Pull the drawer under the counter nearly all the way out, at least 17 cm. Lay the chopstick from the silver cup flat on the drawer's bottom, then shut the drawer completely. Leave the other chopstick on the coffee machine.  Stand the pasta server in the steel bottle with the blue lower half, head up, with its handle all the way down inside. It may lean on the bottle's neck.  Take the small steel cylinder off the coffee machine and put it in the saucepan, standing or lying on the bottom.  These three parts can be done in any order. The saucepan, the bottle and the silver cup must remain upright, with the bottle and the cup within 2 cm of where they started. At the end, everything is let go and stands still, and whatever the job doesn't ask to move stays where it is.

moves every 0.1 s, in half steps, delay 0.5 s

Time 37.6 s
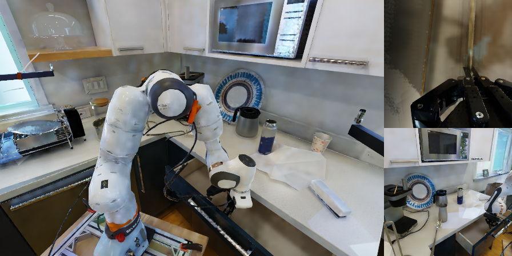C528 R543695390490599505564503577006e481537375

R506500496502500494494
R506500496502500494494
R504500496
R500500496
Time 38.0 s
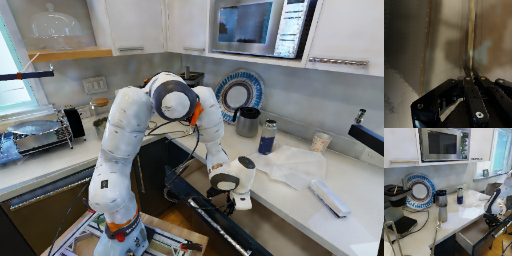C528 R543697391490599505564503577006e483539376

R496500496
R494500496
R496498496
R498498498
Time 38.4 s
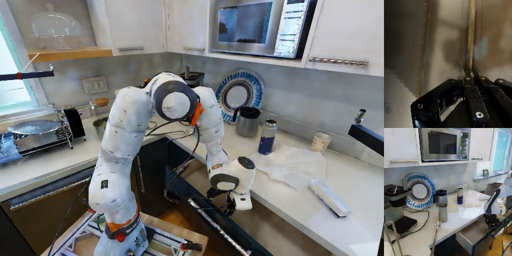C528 R544697391492599506564501577006e483539376

hold
R500496502
R498496502
R500496502
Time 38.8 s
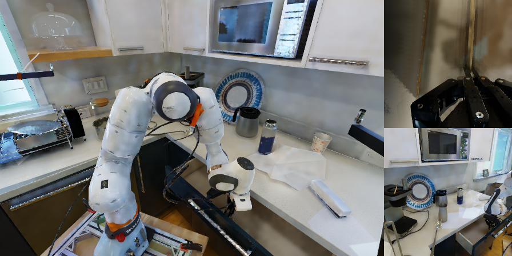C528 R544697391493600506564500577006e483539376

R500496500
R500496500
R500496500
R500496500
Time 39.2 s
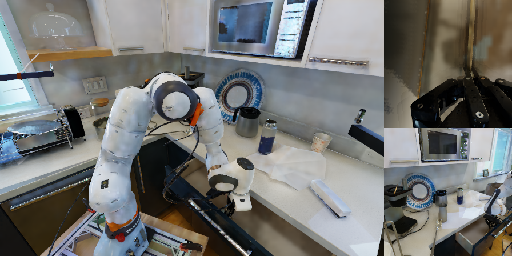C528 R544697390493600506563500577006e483539376

hold
hold
hold
hold
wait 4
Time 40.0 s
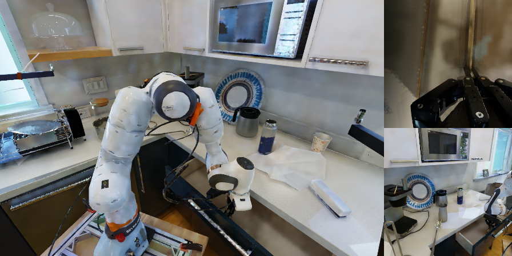C528 R544697391493600506563500577006e483539376

hold
R498500500500500500522
R498500500500500500522
R500498500500500500521
R500498500500500500512
R500484500
R500472500
R498446500
R496424500
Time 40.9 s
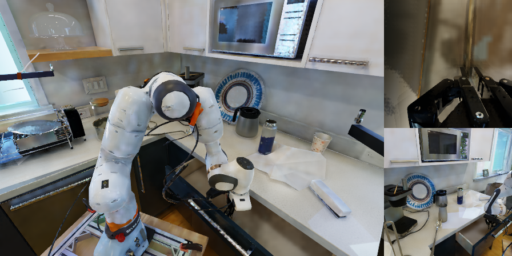C528 R544697390493600506563500577021e482538376

R494394500
R494374500
R490358494
R487352489498500502500
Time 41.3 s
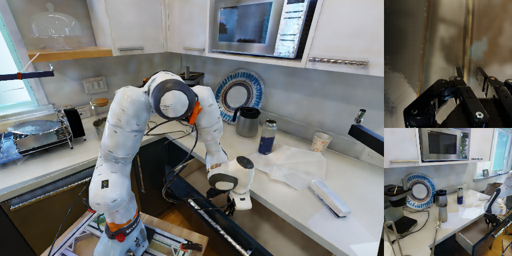C528 R544695390494600506563500577028e481537376

R476362463504502506500
R469374437510504510500
R462412414515504513500
R461446402519504515500
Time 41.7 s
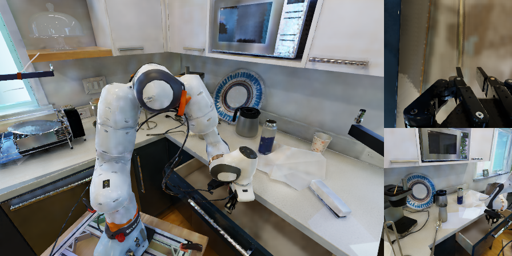C528 R545682391493600507564499577028e471531373

R463472404521504515500
R466488408521504515500
R468494409521502515500
R470494413521502515500
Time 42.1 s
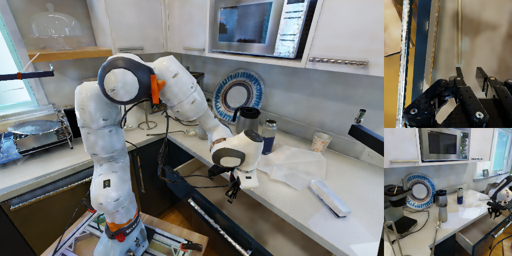C528 R543661387491599510566498575028e456524367

R474492411523504515500
R478490409523504515500
R484490409521504515500
R486504407521504515500
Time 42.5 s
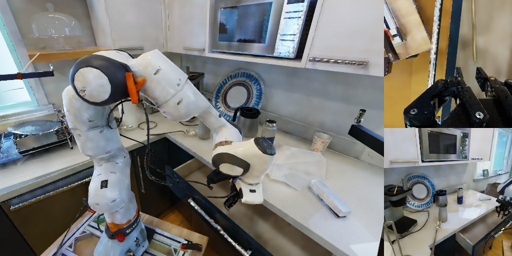C528 R537656373484596521569496573028e450522362

R487518404521504515500
R490528406519504517500
R496556422513502513500
R503580438509500512500
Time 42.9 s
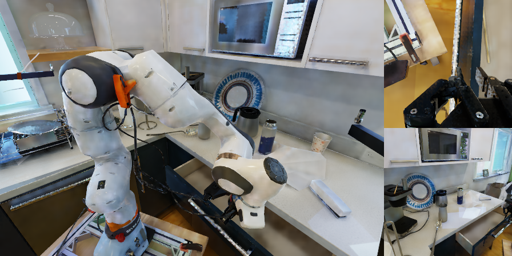C528 R530654360477592532571493570028e450523359

R508594456506498510500
R510606467502498508500
R515612471
R519592473
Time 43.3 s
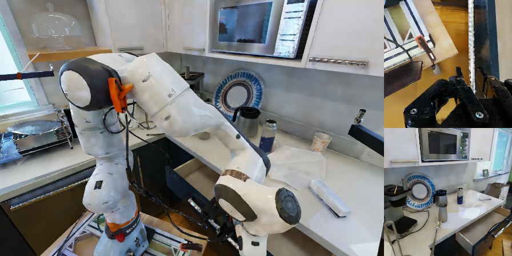C528 R525655349474586543575490566028e454524356

R533578486
R550566502
R565548515
R569538521
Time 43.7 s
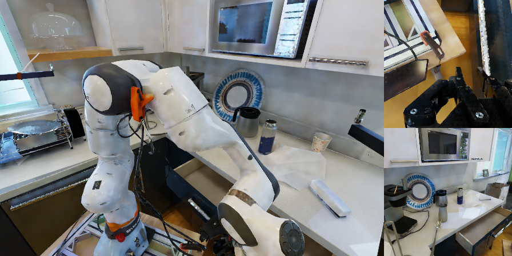C528 R523665345471583548576490565028e465527356

R573530527500496492500
R578528532503498488500
R590528546509500482500
R603530555513500475500
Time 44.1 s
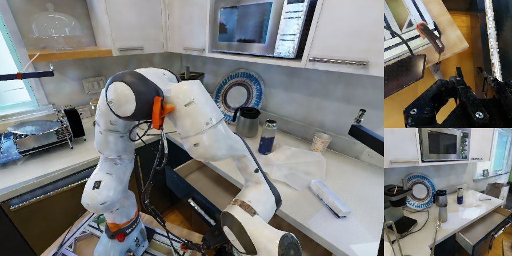C528 R525674346470582548576490564028e474532356

R599530551511500475500
R601530553511500475500
R601530551513500475500
R599530551513498475500
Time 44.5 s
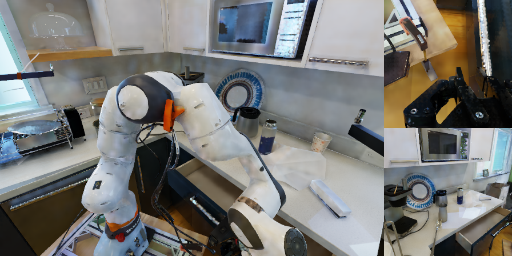C528 R531676351472582550575487565028e478534358

R601530553513500473500
R603530555515500473500
R601530551513500475500
R596530548513500475500
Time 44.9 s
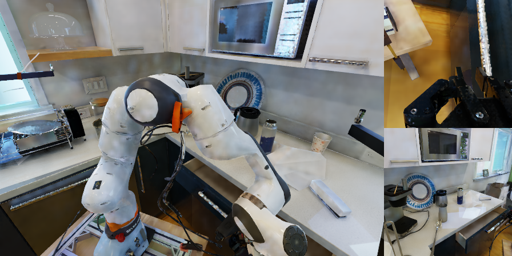C528 R542677360481581556574473562028e481536359

R588528542511500477500
R580528534509500482500
R563528519505500486500
R557526513503500488500
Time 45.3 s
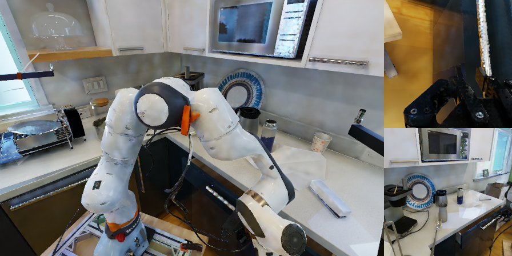C528 R553677370491577563570460559028e484538360

R553526510504500490500
R551526510504502490500
R546526508502502490500
R546526508502502492500
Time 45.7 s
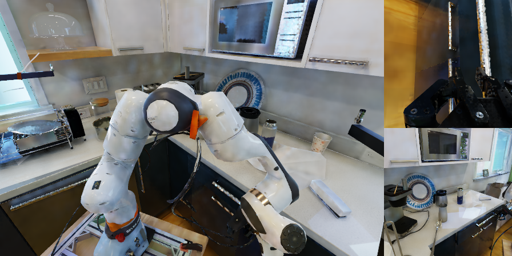C528 R561678377498573568565450556028e487541360

R544526506502502492500
R544526506502502492500
R544526506502502492500
R540526502500502492500
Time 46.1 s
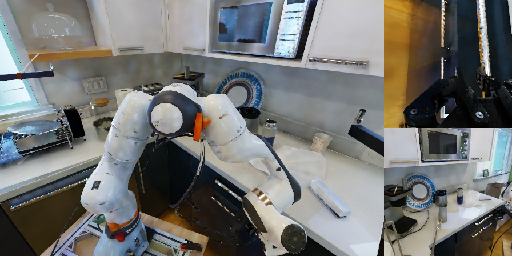C528 R565678380501571570563446555028e489542361

R540526502500502494500
R538524504
R538522504
R538522504
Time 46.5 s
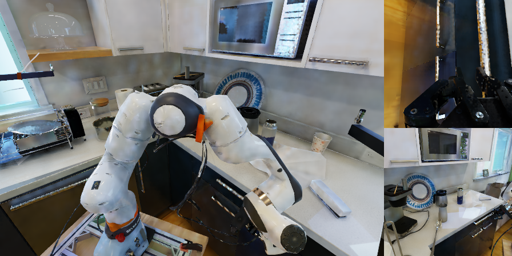C528 R567679382503570571562443554028e490543361

R538522504
R536518504
R532510506
R524502507
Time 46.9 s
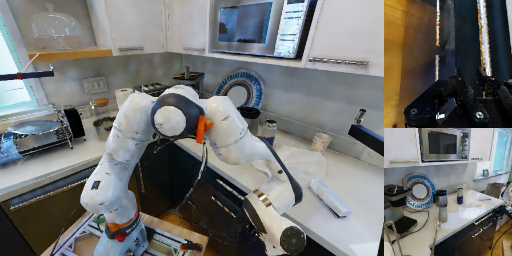C528 R567679381503570572562442554028e490544360

R518494505
R514488505
R512484503
R510484504
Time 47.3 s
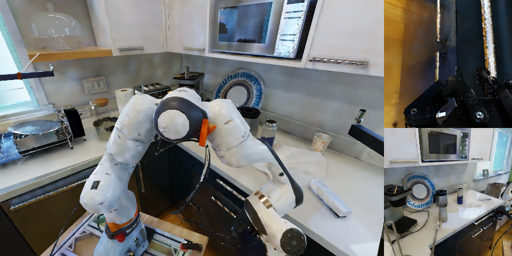C528 R569682381504570571562442554028e492545360

R510484504
R510484504
R510484504
R510484504
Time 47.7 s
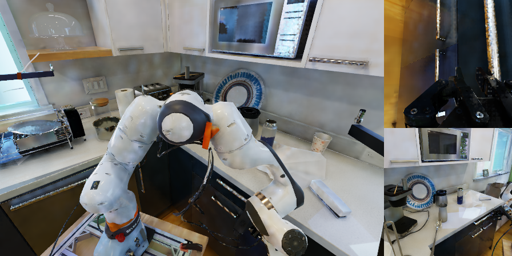C528 R571684381504571571561442554028e493547360

R510484504
R510484506
R498476494
R487466485
R466452468
R446438451
R442440453
R408420464498494500500
R377410480496490502500
R359404525488482505500
R373426528490486506500
R375428558484484509500
R385442562482486509500
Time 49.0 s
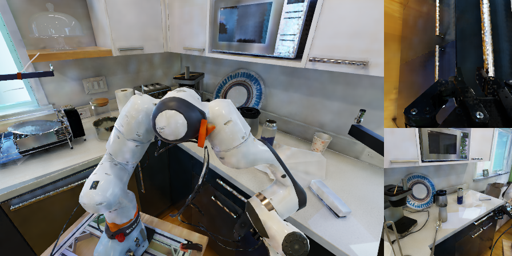C528 R571679377508570571561441553028e490544359

R391450563478486509500
R395452563478486507500
R410466540482490507500
R404458551480488505500
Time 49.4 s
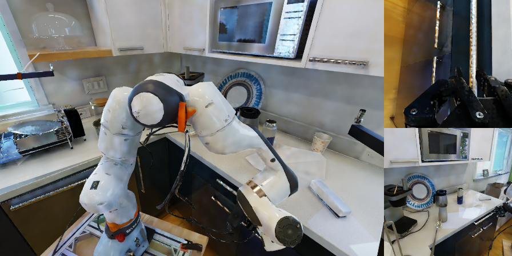C528 R562667380505571570557440557028e479535360

R397450561478486505500
R395448567476484505500
R399448567476486505500
R403452557478488503500
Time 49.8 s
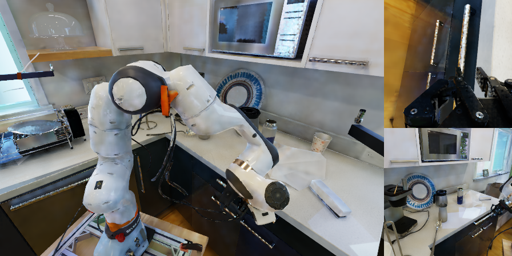C528 R554658392500576565553445564028e467528364

R419470526482492503500
R421476520482492503500
R423478522480492505500
R421474532478490505500
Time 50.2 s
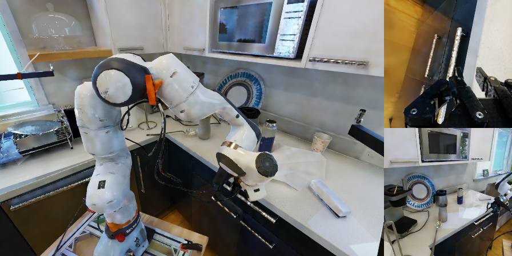C528 R547650405495580560548450572028e456524365

R429482523482492505500
R427478525482490505500
R427476525482490505500
R425474532480488505500
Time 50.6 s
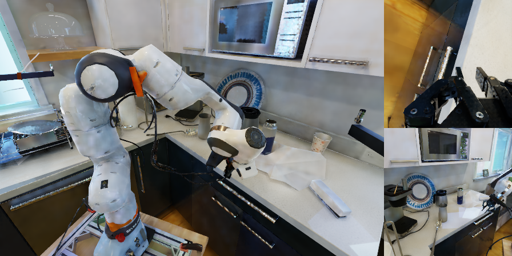C528 R540642416492584554544454577028e446522366

R433480519482490505500
R433478523482490505500
R433476525480490507500
R431474533480488507500
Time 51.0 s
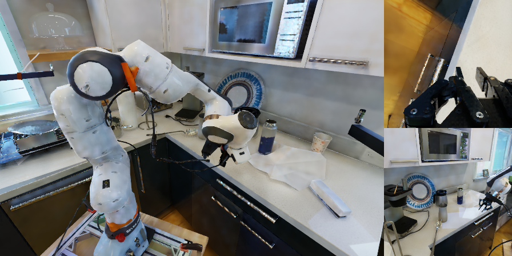C528 R535636425490587549540458581028e441521366

R441480521482490507500
R443484525480490507500
R443486525480490507500
R440484535478488507500
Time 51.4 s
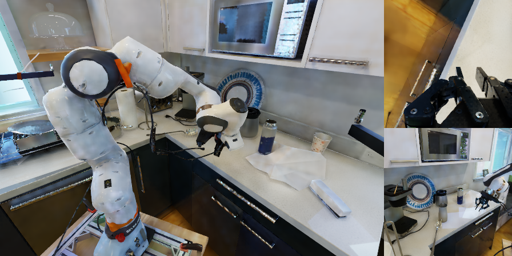C528 R529631435489589544536462585028e436521366

R449492520480490507500
R451496524480490505500
R453500526478490505500
R452500536478488507500
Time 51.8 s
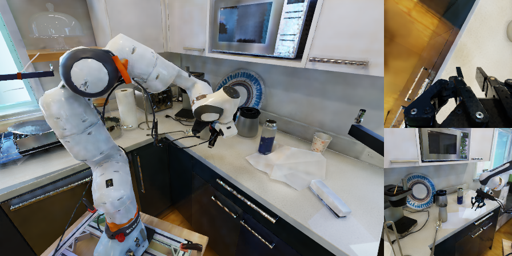C528 R522626445486591539531467589028e433521367

R459506526480492507500
R461510530478492507500
R463514532478490507500
R460514540476488505500
